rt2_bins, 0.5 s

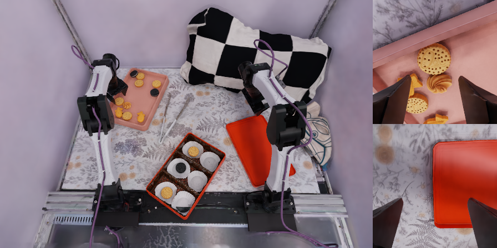R 413 -281 122, 14 -48 -87, -95 -30 1, 89. L 503 376 67, 20 23 -95, 78 -63 1, 62. Camera -180 6 971, 50 2 -86, 1 -100 -2

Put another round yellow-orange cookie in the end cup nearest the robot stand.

0 128 128 128 128 128 128 0 131 130 125 128 127 130 76
